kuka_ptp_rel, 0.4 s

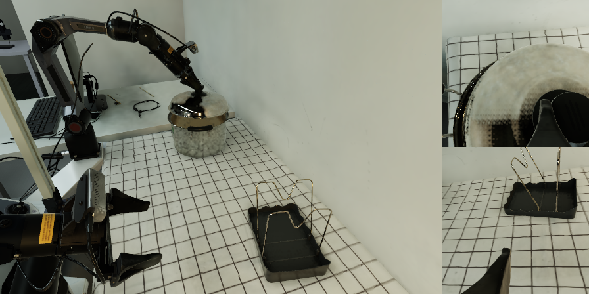R joints 4 8 -9 7 29 2, 174 -278 178, 90 10 -41, 4 -99 -14, 100. L joints -9 83 -71 -3 40 -1, 403 223 243, 64 -14 -76, -14 -99 6, 36. Camera 200 -592 534, 28 79 -54, 94 -33 0

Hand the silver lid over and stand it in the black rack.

R: PTP_REL {A1 0.28, A2 10.36, A3 -10.80, A4 9.58, A5 5.43, A6 2.27}
L: PTP_REL {A1 0.67, A2 3.71, A3 -10.72, A4 -11.20, A5 9.57, A6 -4.78}
L: GRIP(0.0)
